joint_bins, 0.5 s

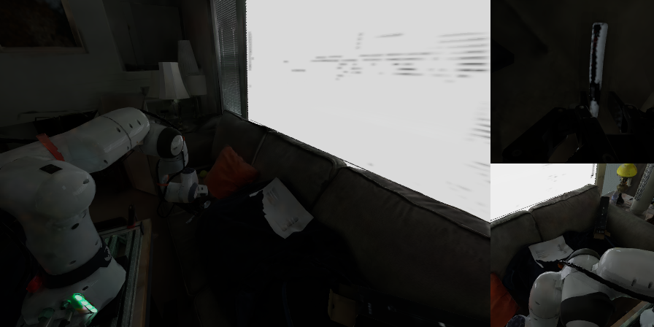R joints 51 80 8 -87 -15 176 28, 305 552 143, 2 18 -98, -61 78 14, 30. Camera 282 -447 969, 29 84 -46, 94 -34 -2

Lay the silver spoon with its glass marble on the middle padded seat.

126 105 129 105 128 129 130 107
